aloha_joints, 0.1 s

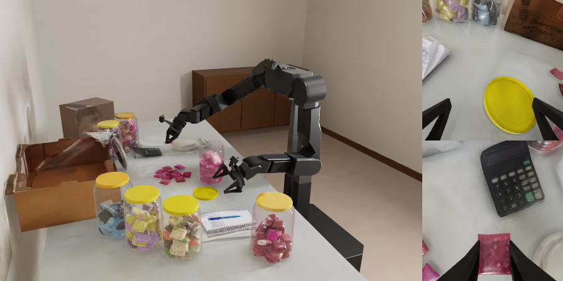R joints -48 34 61 -88 -55 -69 60, 541 -284 98, 48 -22 -85, -42 -91 0, 33. L joints -4 1 8 104 14 3 -32, 440 246 68, 93 4 -38, 15 -95 27, 99. Camera 981 1630 809, -32 -88 -34, -94 34 0
[-0.069, 0.024, 0.135, 1.820, 0.247, 0.060, -0.567, 0.99, -0.840, 0.600, 1.063, -1.534, -0.951, -1.213, 1.054, 0.33]

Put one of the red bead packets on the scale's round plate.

[-0.069, 0.024, 0.135, 1.820, 0.247, 0.060, -0.567, 0.99, -0.747, 0.784, 0.991, -1.740, -0.970, -1.212, 1.051, 0.23]
